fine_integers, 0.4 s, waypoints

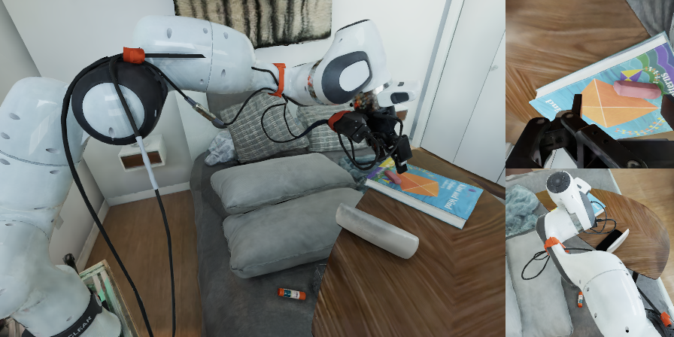R 744 -332 69, 23 -33 -92, 57 81 -16, 78. Camera 137 -508 404, 55 66 -51, 74 -67 -6
74358,-33186,6932,8014,26802,-3724,7840

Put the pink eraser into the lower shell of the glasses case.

76930,-33152,5731,9152,26880,-908,7825
